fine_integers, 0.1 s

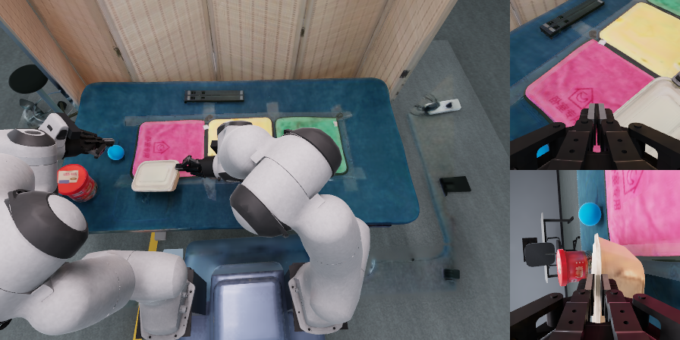R 397 207 121, 20 91 -35, -6 -35 -94, 6. L 431 420 249, 48 -53 -70, -74 -67 0, 1. Camera -119 -32 1081, 46 -3 -89, -4 -100 1
39710,20666,12120,-19246,1948,-1491,622,43081,41975,24880,24173,-10674,10152,120

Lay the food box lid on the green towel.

42944,20060,13529,-19180,1932,-1343,20,43069,41983,24875,24156,-10663,10155,2
